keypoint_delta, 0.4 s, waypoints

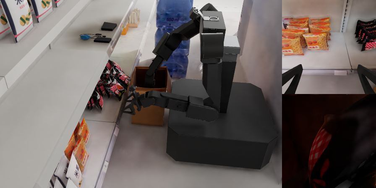R 55 1263 1742, -1 100 -1, -99 -1 14, 44. L -90 1008 1358, -91 41 12, 14 1 99, 100. Camera 1371, 0 56 83, 100 0 0

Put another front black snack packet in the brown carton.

R507521504499500504508501504 L500498499499500496500500504
